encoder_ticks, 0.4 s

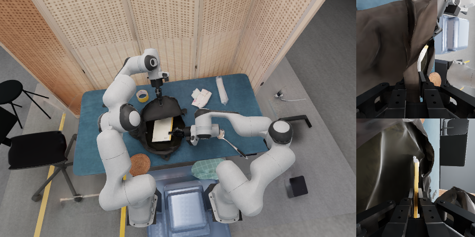R joints 118 -82 -107 -146 60 185 67, 400 61 70, 13 93 -36, 6 35 93, 5. L joints 16 50 -40 -64 9 67 19, 556 118 228, -68 -11 -73, -73 -3 68, 9. Camera -115 6 1225, 48 0 -88, -4 -100 -2
3390,1121,831,391,2731,4149,2805,5,2233,2616,1596,1316,2148,2809,2261,9

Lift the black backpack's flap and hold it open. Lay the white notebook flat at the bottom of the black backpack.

3413,1029,836,422,2724,4222,2770,2,2233,2616,1596,1316,2148,2809,2261,0
